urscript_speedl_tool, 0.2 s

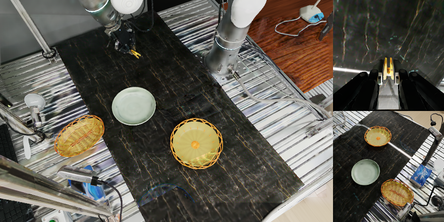R -147 818 749, 28 95 14, 58 -28 76, 13. Camera 894, 3 89 46, 100 -3 0

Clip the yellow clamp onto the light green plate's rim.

speedl(in_tool([-0.008, 0.007, -0.045, -0.34, 0.27, -0.24]), a=5)
rq_move(254)
